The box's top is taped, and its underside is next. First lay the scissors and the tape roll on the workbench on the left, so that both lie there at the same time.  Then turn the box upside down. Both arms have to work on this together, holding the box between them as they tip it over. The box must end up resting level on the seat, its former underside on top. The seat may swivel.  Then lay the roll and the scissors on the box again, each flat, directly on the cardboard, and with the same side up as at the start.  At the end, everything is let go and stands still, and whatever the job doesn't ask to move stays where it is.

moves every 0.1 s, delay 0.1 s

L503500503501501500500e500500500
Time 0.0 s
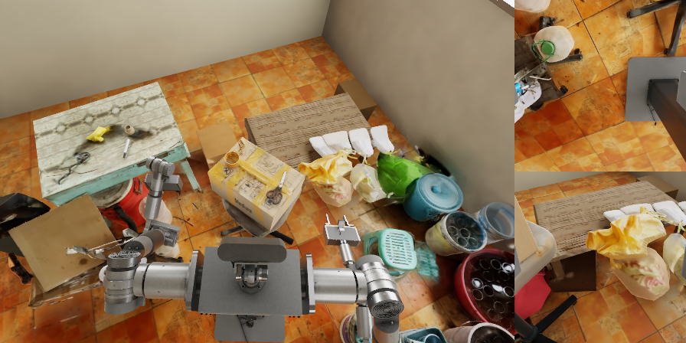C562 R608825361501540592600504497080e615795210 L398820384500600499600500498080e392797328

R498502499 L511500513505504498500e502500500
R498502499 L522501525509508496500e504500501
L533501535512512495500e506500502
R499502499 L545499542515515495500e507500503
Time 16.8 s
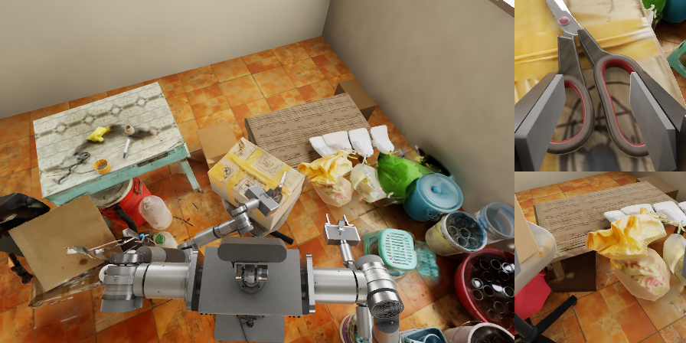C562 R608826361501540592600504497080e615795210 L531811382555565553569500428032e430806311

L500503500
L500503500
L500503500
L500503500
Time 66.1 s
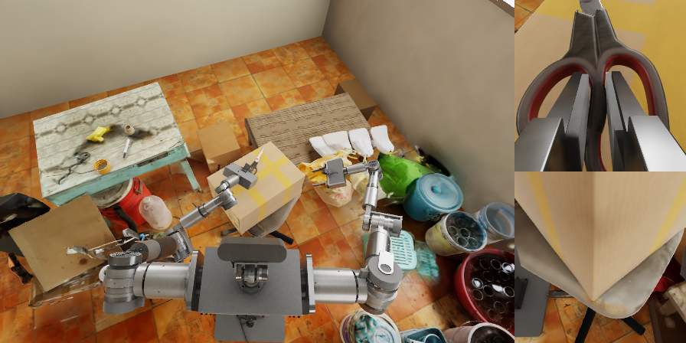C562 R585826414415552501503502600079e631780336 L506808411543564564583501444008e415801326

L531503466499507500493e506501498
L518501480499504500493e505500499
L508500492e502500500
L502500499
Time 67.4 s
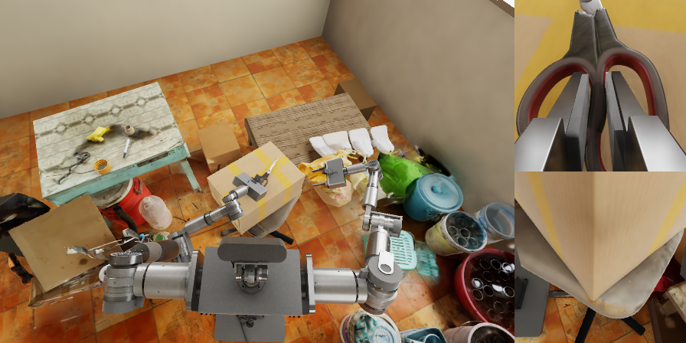C562 R585826414415552501503502600079e631780336 L515810401547565560578500438008e419802322

L500502500
L500502500
L500503500e505504492
L500503500e505504491
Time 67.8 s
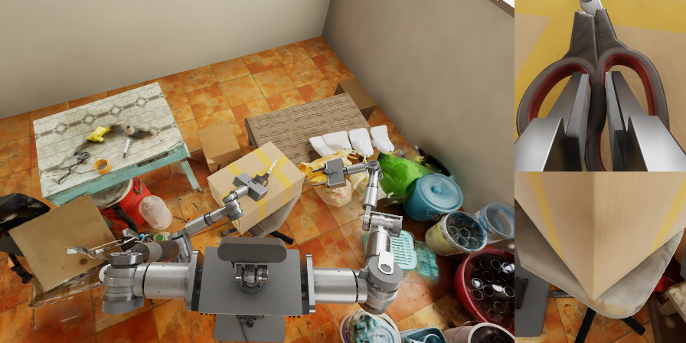C562 R585826414415552501503502600079e631780336 L514810401547565560578500438008e420803321

L501503499
L500502500
L500503500
L500503500
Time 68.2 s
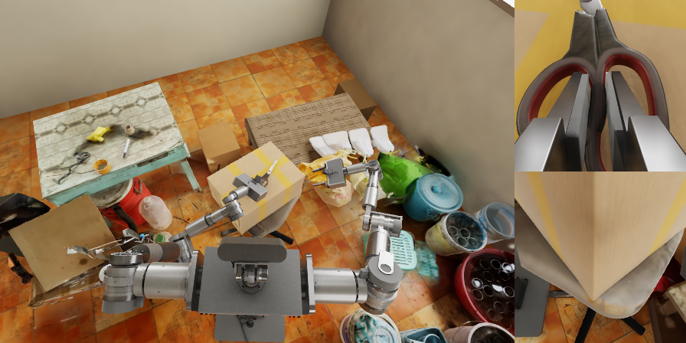C562 R585826414415552501503502600079e631780336 L515811401548565560578500438008e421804319

L499503500
L499503500
L500503500
L500502500e503503494
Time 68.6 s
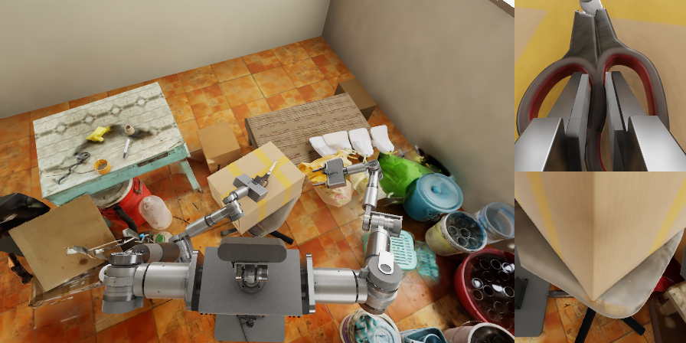C562 R585826414415552501503502600079e631780336 L515812401548565560578500438008e421804318

L499503500e503503494
L500503499
L500503500
L500503500
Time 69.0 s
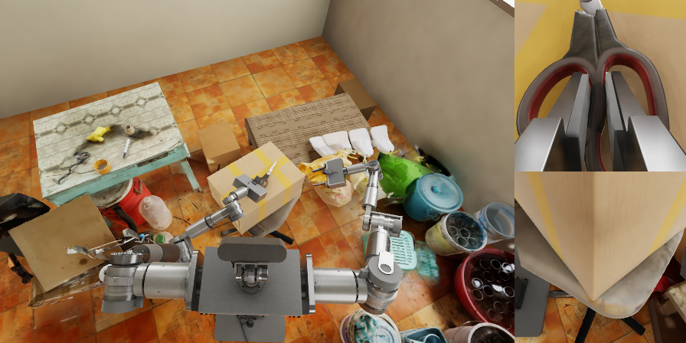C562 R585826414415552501503502600079e631780336 L515813401548565560578500438008e421805317

L500503500
L500502500501499500493
L500502500
L500503499
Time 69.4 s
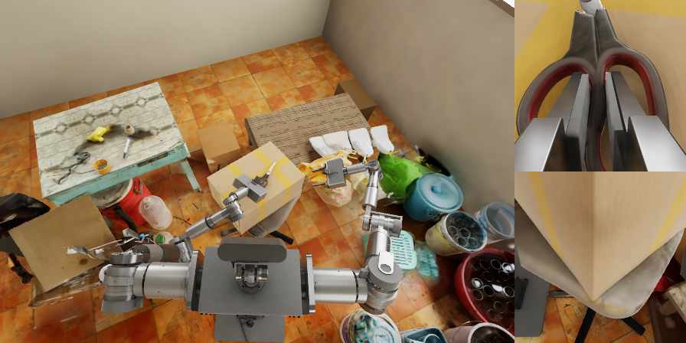C562 R585826414415552501503502600079e631780336 L515814401547564561579500439008e421805316

L500503500
L500503500
L500503500
L499503500
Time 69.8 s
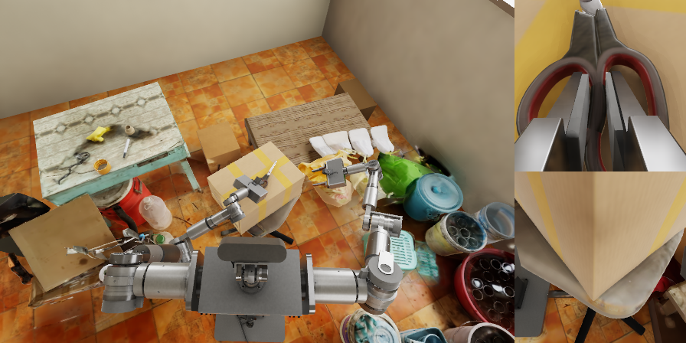C562 R585826414415552501503502600079e631780336 L515815401547564561579500438008e421806316

L499503500
L500503500
L500500500
hold
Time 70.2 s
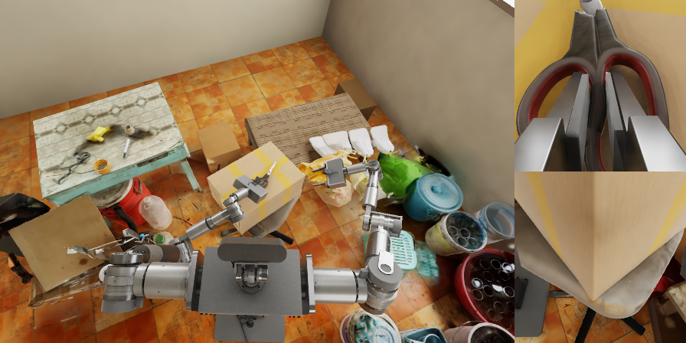C562 R585826414415552501503502600079e631780336 L515815401547563561579500439008e421806316

hold
hold
L500501500500500500514
L500501500500500500514
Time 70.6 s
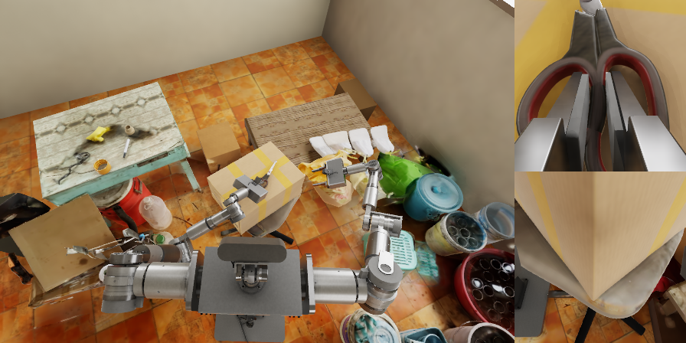C562 R585826414415552501503502600079e631780336 L515815401547564561579500439015e421806316

L500500500500500500506
hold
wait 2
L500488500
L500475500
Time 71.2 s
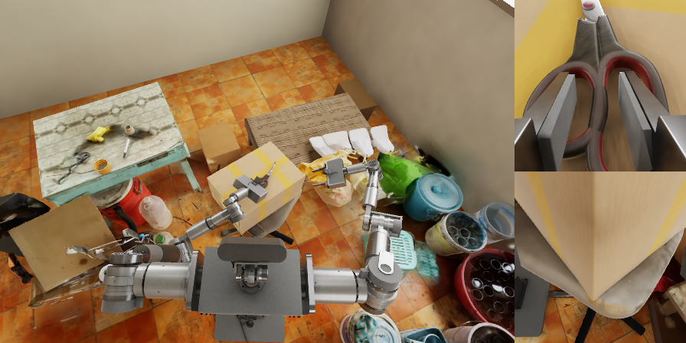C562 R585826414415552501503502600079e631780336 L514815401546565561579500439021e422805317

L495460509500499500540
L490450517501497499540
L484448525502496499540
L481452528501495499519e496473537
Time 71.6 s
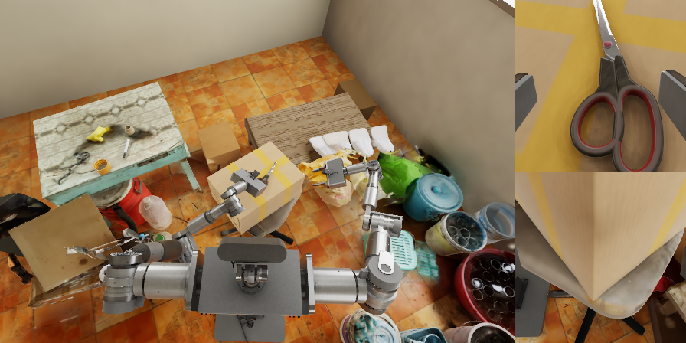C562 R585826414415552501503502600079e631780336 L510799406544565562581500442074e424799325

L478454532501494499505e491470540
L475456535502495501500
L485473521501497500500
L496489507
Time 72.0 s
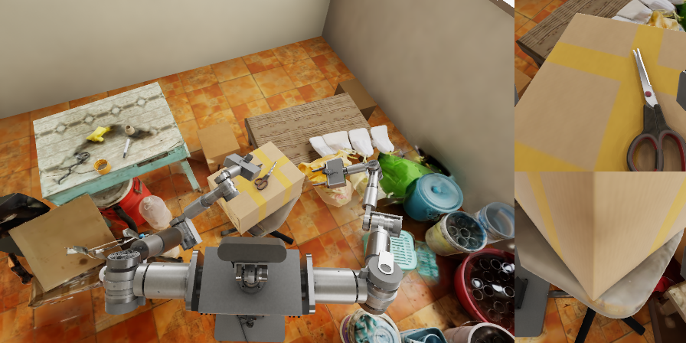C562 R585826414415552501503502600079e631780336 L502782418541564566585500447080e422790336

Le496497503
Le496498503
hold
hold
